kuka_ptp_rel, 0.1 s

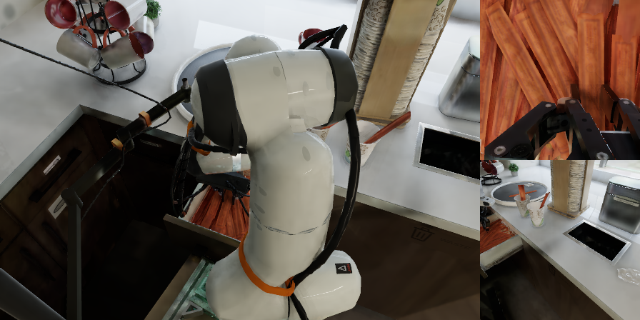R joints 35 12 8 -150 5 155 27, 279 284 -93, -14 -3 -99, -20 98 0, 28. Camera -232 -59 855, 54 32 -78, 49 -87 -1

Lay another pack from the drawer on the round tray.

PTP_REL {A1 -0.01, A2 -0.07, A3 0.04, A4 0.00, A5 0.08, A6 -0.03, A7 -0.17}
